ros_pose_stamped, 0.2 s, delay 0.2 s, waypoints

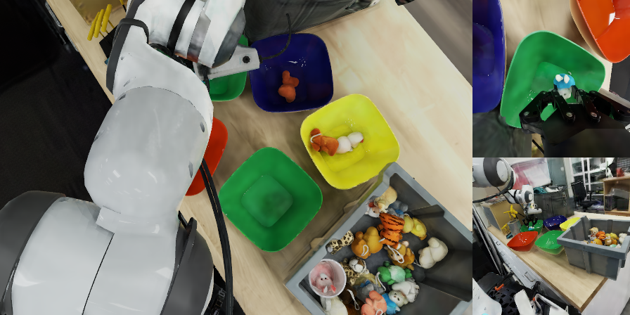R 650 256 64, -19 14 -97, -79 56 23, 38. Camera 394 -31 863, 15 11 -98, 58 -82 0
pose: {position: {x: 0.6502, y: 0.2563, z: 0.0641}, orientation: {x: 0.454, y: -0.883, z: -0.107, w: 0.050}}
gripper: {position: 0.0380}

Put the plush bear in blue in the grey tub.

pose: {position: {x: 0.6545, y: 0.2186, z: 0.1654}, orientation: {x: 0.454, y: -0.887, z: -0.073, w: 0.038}}
gripper: {position: 0.0002}
